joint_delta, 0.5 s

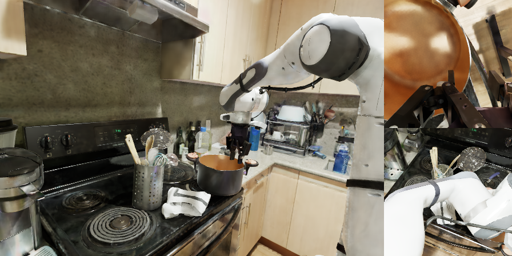R joints -4 4 -37 -115 2 118 -108, 430 -366 231, 0 0 -100, -90 43 0, 48. Camera 95 453 515, 57 -80 -18, -80 -59 7

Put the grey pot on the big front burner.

R496526501460521559485501
